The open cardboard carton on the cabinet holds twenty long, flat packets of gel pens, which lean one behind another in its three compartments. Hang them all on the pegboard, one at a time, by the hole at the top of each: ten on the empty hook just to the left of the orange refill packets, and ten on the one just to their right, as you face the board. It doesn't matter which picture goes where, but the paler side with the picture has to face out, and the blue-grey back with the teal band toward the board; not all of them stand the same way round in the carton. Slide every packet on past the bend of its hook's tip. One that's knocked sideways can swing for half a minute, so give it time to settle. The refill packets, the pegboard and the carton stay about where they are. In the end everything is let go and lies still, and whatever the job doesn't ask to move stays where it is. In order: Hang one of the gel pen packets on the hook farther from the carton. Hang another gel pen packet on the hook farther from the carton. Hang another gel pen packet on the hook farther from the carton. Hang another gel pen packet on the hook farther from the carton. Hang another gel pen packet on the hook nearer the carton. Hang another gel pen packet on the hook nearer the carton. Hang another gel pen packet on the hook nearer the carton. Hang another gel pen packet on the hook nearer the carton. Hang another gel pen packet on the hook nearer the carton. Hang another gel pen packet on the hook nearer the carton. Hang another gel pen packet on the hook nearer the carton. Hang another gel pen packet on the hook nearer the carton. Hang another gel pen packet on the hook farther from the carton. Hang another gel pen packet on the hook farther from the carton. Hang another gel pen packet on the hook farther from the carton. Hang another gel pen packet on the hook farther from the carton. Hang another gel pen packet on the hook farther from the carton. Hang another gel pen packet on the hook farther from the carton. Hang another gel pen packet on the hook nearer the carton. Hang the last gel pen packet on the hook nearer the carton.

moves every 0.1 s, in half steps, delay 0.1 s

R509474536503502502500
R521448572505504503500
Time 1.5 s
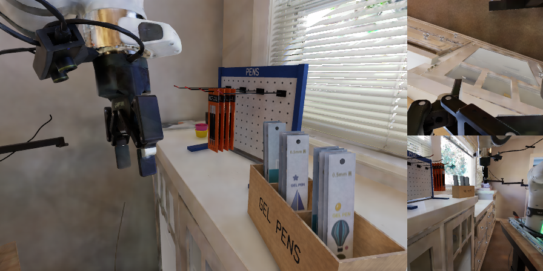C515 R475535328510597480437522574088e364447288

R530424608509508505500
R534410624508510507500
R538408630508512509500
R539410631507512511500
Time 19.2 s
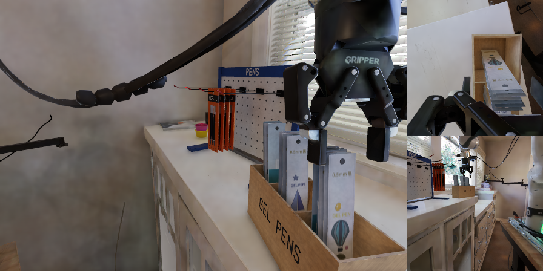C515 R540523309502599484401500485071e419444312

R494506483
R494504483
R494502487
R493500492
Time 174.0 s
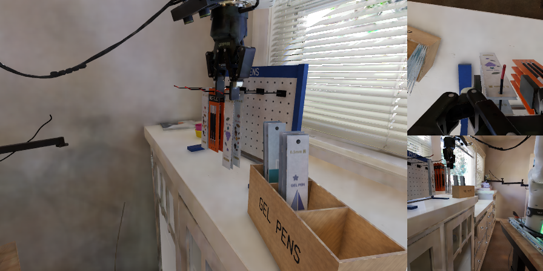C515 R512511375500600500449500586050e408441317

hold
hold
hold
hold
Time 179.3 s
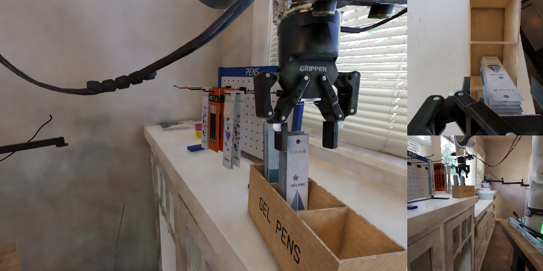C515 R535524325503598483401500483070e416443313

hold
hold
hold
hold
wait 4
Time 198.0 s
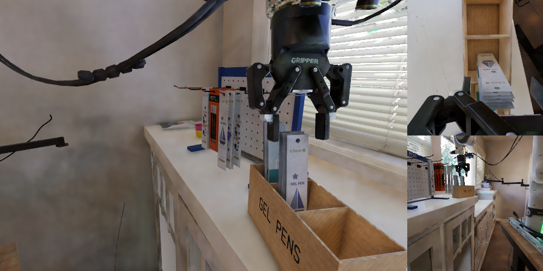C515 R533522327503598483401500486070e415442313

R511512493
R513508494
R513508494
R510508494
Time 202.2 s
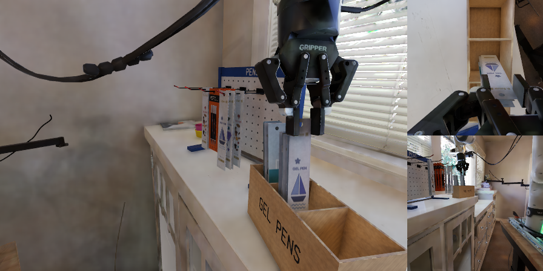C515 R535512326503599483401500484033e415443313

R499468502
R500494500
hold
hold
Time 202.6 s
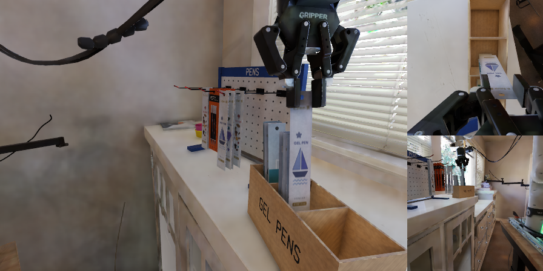C515 R534508327504599483401501484033e415442313

hold
R502454504
R502408508
R476398505501512498490
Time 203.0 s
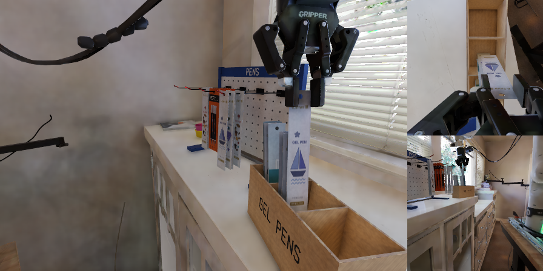C515 R534505327502599483401500484033e414442313

R452410502500522496490
R445442498500524496490
R427466499501532494490
R411480497501540491490
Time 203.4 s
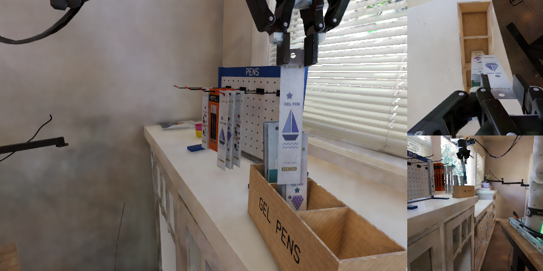C515 R528493327502599484400501493033e411441312

R419492497501536494490
R418506515501540494490
R420518530504546493490
R424532551506552494490
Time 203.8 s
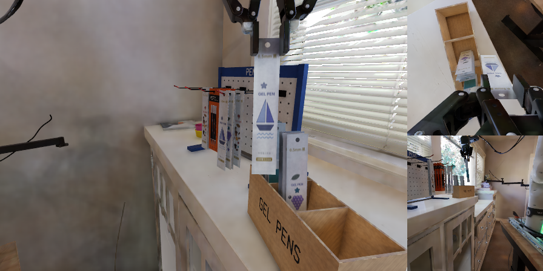C515 R519492329501599485401503512033e404440310

R427538562506554494490
R433542568507556492490
R439542569508558491490
R442542568509558489490
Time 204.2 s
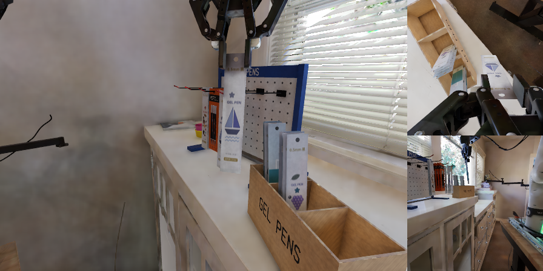C515 R509497340497599488407502537033e398439310

R443540566509558489490
R443540566509558489490
R443540566509558489490
R447542567509558489490
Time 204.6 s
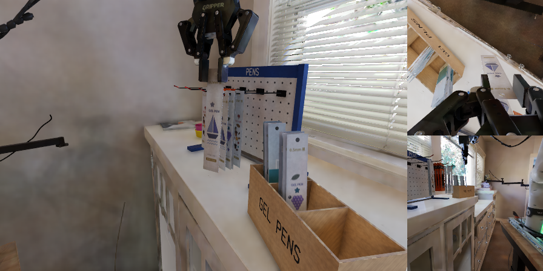C515 R502502351496600493420501561033e394439310

R452542567508558491490
R467532545505542491490
R484526544505538491490
R498522540505534491490
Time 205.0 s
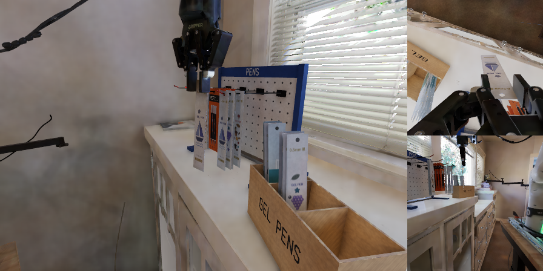C515 R497506360496600497435500576033e391439310

R504522541505532491490
R505518531504524493490
R515516525501518494490
R521514519500512496490
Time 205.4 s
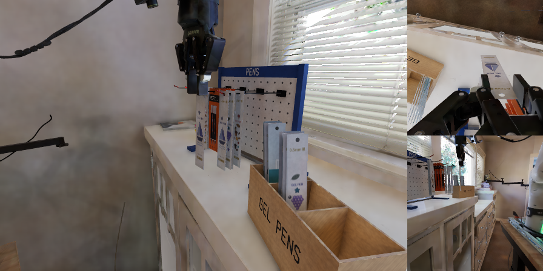C515 R497508365498600499444499583033e392439310

R527512518500510496490
R528508516500508496490
R529504517500508496490
R529502517500506496490
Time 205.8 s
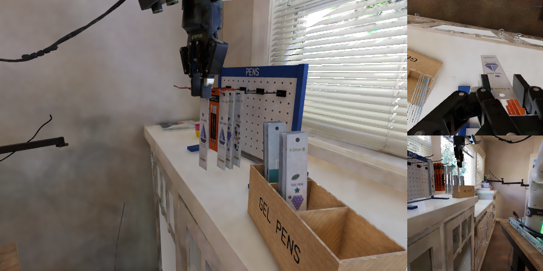C515 R499509367498600500446499584033e394439311

R529502517500506496490
R526502515500506496490
R521502512500506496490
R516502509500506496490
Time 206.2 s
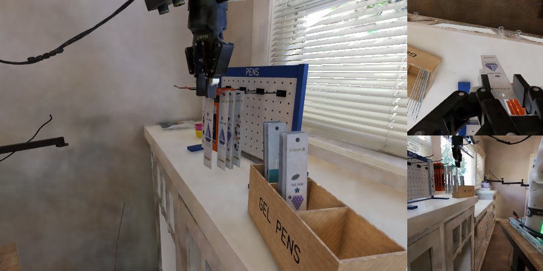C515 R501509368498600500446499584033e396439312

R512502507499506495490
R510502506499506495490
R507502504498504496490
R506502501
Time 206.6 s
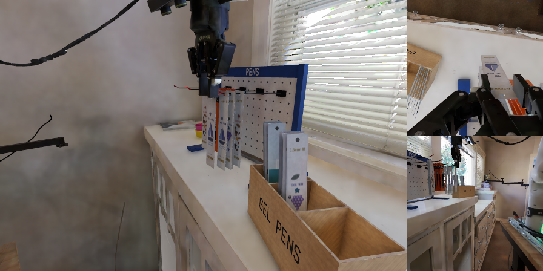C515 R502509370499600501448499586033e397439313

R504502498
R505500496
R503500495
R503500495
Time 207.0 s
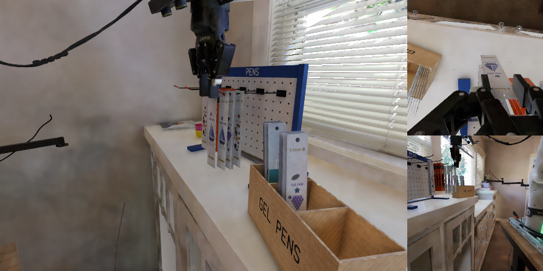C515 R503509370499600500449499586033e397439313

hold
hold
hold
hold
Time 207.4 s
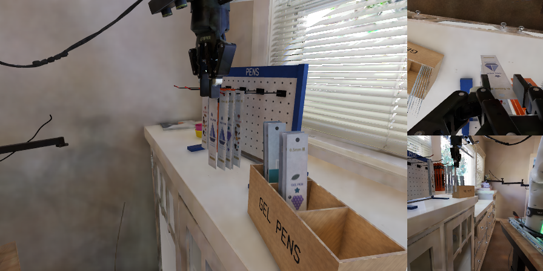C515 R503509369500600499449501586033e397439313

R505500503
R510498506
R514498508
R513500510
R509500508
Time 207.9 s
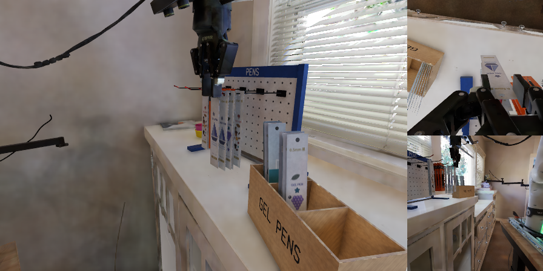C515 R504509370500600499448501586033e398439313

R505500503
hold
hold
hold
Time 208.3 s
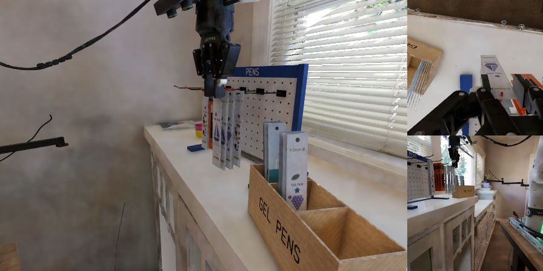C515 R505509371500600499448501586033e400440314

hold
R505502503
R510506506
R517510510
R521512512
R523512516
R523510516
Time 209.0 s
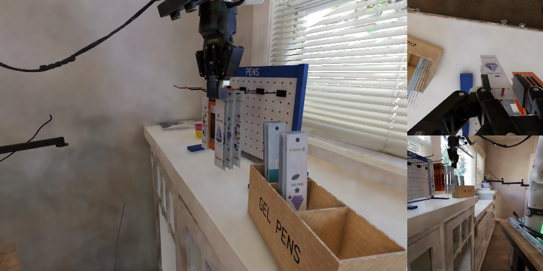C515 R507510372500600499449501586033e402440315

R523506516
R521504515
R522504513
R521504512
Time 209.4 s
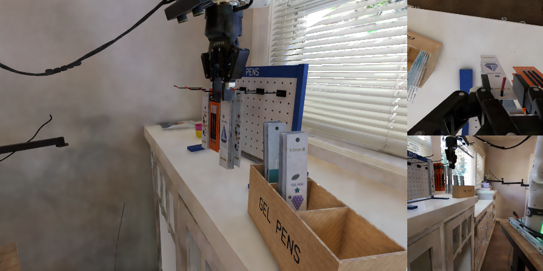C515 R510511374500600499449500586033e405440316

R516504509
R509502508
R504502505
hold
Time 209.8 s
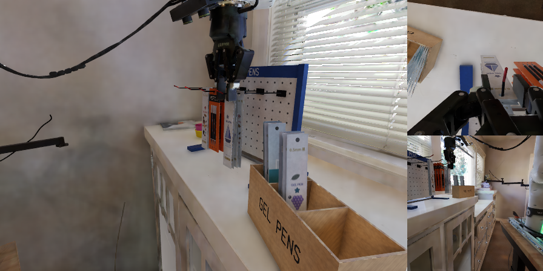C515 R512511375500600499449500586033e407441317

hold
hold
hold
R500502500500500500517
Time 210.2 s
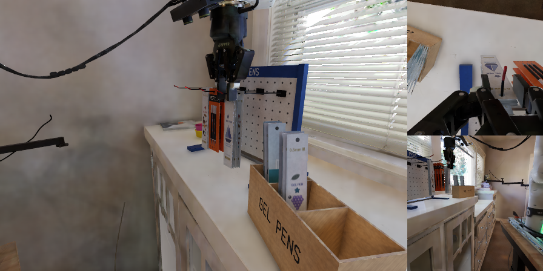C515 R512511375500600499449500586033e407441317

R500502500500500500517
R500500500500500500517
R500500500500500500509
hold
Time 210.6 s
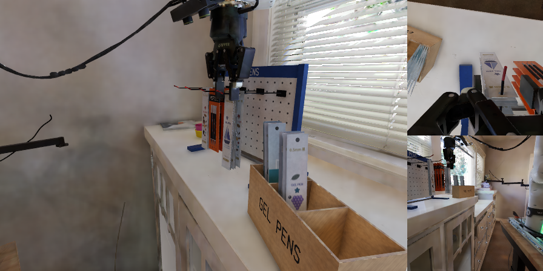C515 R512511375500600499449500586050e407441317

hold
hold
hold
hold
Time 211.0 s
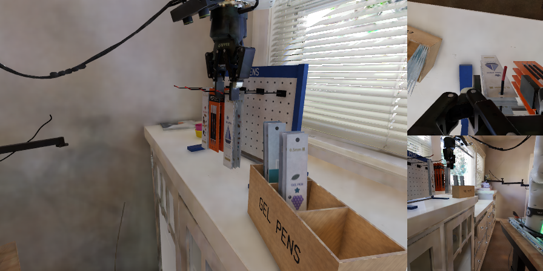C515 R512511375500600499449500586050e407441317

hold
hold
R500480500
R500460500
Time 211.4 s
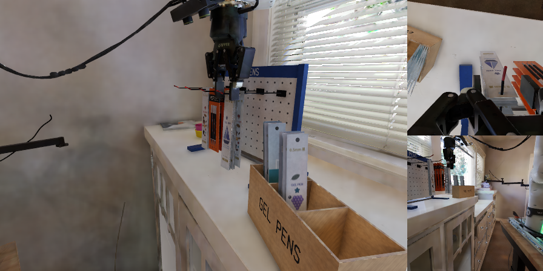C515 R512511375500600499449500586050e407441317

R498434499
R495416497
R496434475498484503521
R499460453495468504521
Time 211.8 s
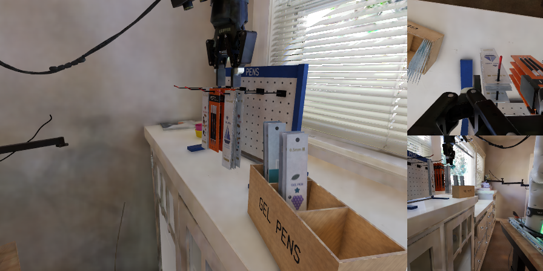C515 R513501375501600500448501585052e408441317

R504484433494452506519
R505496420492446507510
R504498414492444507500
R501496415492442507500
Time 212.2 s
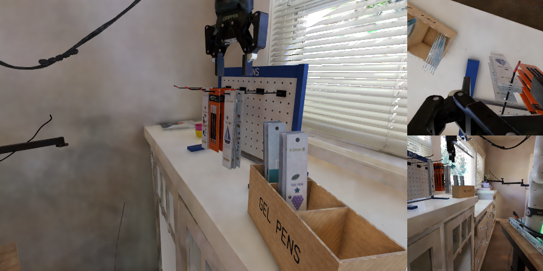C515 R515500367501600496430503571071e408441316

R500498417493440508500
R498498416493440508500
R501502415493440508500
R504506414493440508500
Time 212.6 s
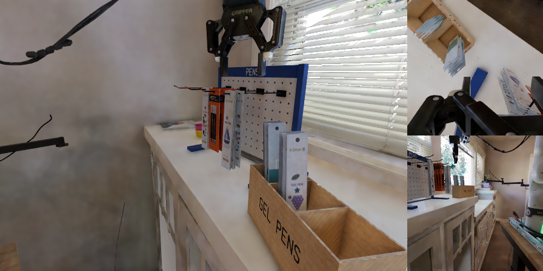C515 R518500356500600492413504549071e408441315

R511514414493440508500
R515522414493440508500
R526532416493442508500
R539540421494444506500
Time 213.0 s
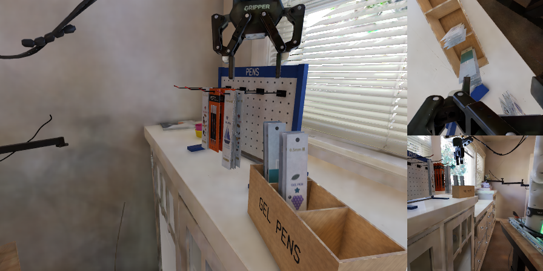C515 R522502344500599487403503522071e409441314

R537536440496456502500
R542542443498458503500
R547546444498456503500
R545544447498460503500
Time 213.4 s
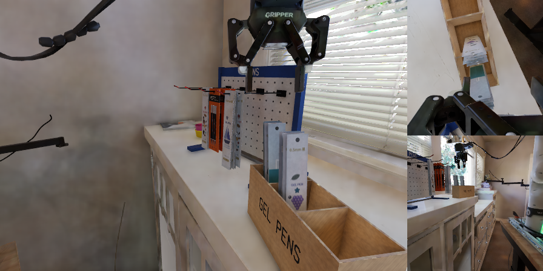C515 R528507336501599484400501501071e412442314

R537552452499468502500
R527554462499476502500
R518552469500480500500
R510542476502484501500
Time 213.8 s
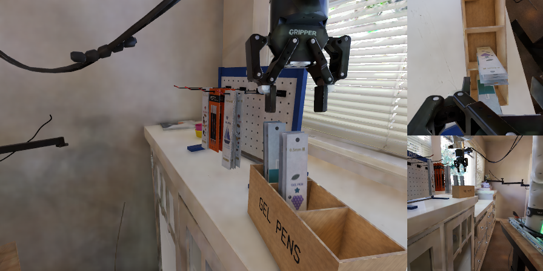C515 R534514330502598483401500489071e416443314

R503536479502488501500
R498532483503492499500
R497528485503494499500
R496526486
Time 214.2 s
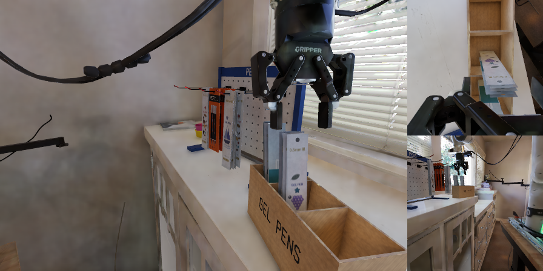C515 R535519329502598483401500486071e417443314

R496526486
R497526485
R497526485
R496520484
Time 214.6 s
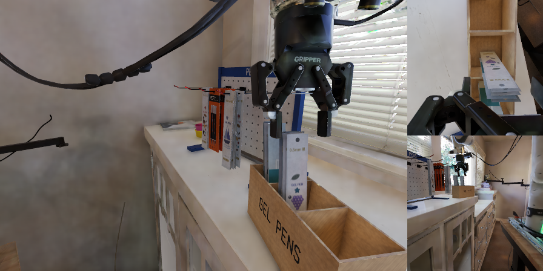C515 R535522329502598483401500486071e417443314

R496514486
R496508486
R495506488
R495506488
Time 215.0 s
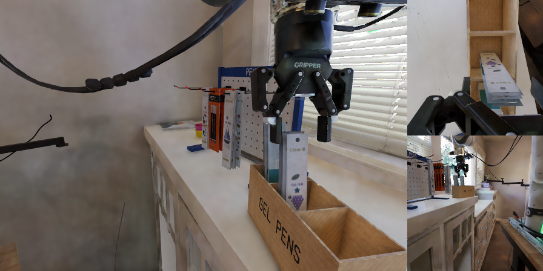C515 R535523329502598483401500486071e417443313

R495506488
R495504488
R495502493
R492498498
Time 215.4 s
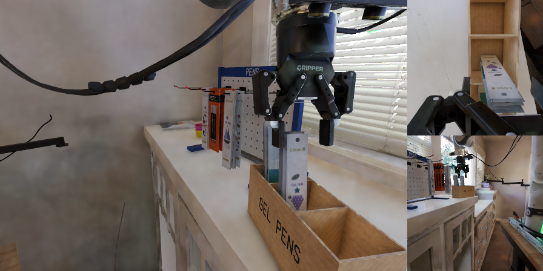C515 R535524327502599483401500484071e417443313

R492496502
R493496505
R495496504
R499500506
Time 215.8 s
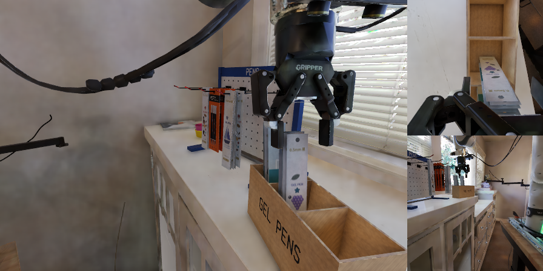C515 R535524326503599483401500484071e416443313

R500502507
R501502505
R501502505
R501502505
R501502505
R502502504
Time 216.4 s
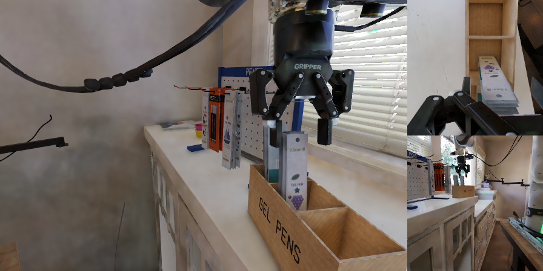C515 R534524327503599484401500484071e416443313

hold
hold
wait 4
R503500499500500500460
R503500499500500500460
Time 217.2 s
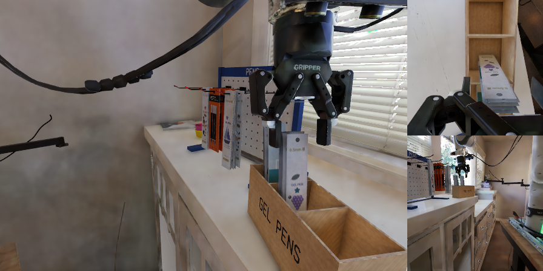C515 R534524327503599484401500484069e416443313

R503498499500500500460
R503498499500500500460
R503498499500500500469
R503498499500500500478
